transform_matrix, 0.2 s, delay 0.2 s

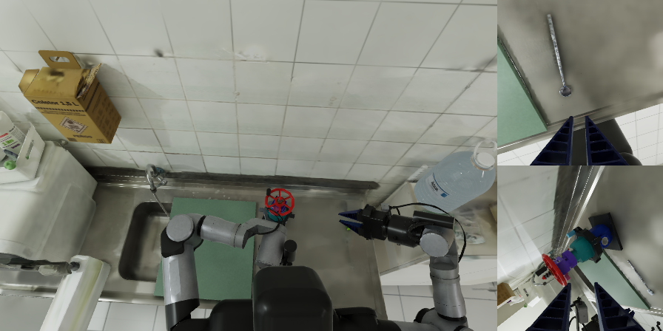R 350 -275 239, 47 68 -56, -61 -21 -76, 28. L 193 -37 119, -8 -12 -99, -31 -94 14, 16. Camera 58 50 1170, 48 0 -88, -2 -100 -1
right matrix: 0.635 -0.614 0.469 0.350 -0.703 -0.208 0.680 -0.275 -0.320 -0.761 -0.564 0.239; gripper: 0.028
left matrix: 0.947 -0.312 -0.082 0.193 -0.320 -0.940 -0.119 -0.037 -0.040 0.139 -0.990 0.119; gripper: 0.016

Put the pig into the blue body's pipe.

right matrix: 0.675 -0.557 0.483 0.344 -0.693 -0.254 0.675 -0.280 -0.253 -0.790 -0.558 0.233
left matrix: 0.954 -0.278 -0.114 0.192 -0.286 -0.956 -0.066 -0.034 -0.091 0.095 -0.991 0.095
